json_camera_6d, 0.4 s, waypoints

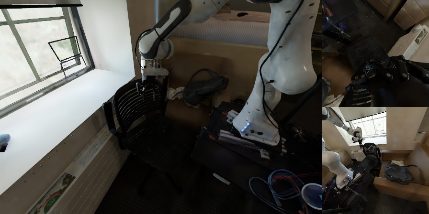R -69 -47 761, -2 94 34, -94 9 -33, 62. Camera 620, 2 -77 -64
{"arm": {"position": [-0.069, -0.047, 0.761], "rotation": [0.341, 0.324, -0.882, -0.940, 0.093, -0.329], "gripper": 0.062}}

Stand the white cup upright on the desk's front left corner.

{"arm": {"position": [-0.024, 0.085, 0.611], "rotation": [0.814, 0.041, -0.580, -0.565, 0.291, -0.772], "gripper": 0.062}}
